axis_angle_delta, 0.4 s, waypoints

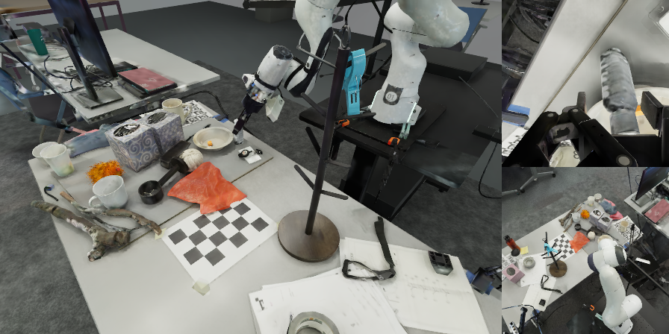R 451 -403 70, 22 -41 -89, 88 48 -1, 61. Camera 1091 308 657, -55 -54 -64, -71 71 0

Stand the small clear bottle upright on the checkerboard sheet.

position: 0.6 -0.2 -0.8; rotation: 0.25 -0.76 -0.60 0.6
